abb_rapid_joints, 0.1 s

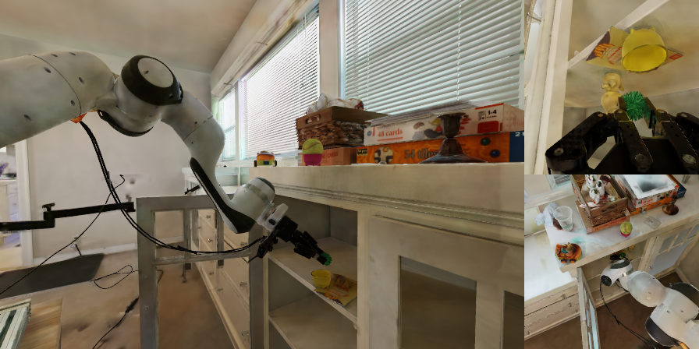R joints 25 53 -28 -94 -68 146 131, 741 -99 99, 41 -72 -57, 87 49 2, 27. Camera 176 -477 388, 65 76 -4, 76 -65 -2
MoveAbsJ [24.7,53.5,-27.8,-93.6,-67.7,146.5,131.3], vmax, fine, tool0;
g_MoveTo 26.6;

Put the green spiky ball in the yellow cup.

MoveAbsJ [24.8,57.6,-25.4,-89.1,-65.0,142.5,130.5], vmax, fine, tool0;
g_MoveTo 0.0;
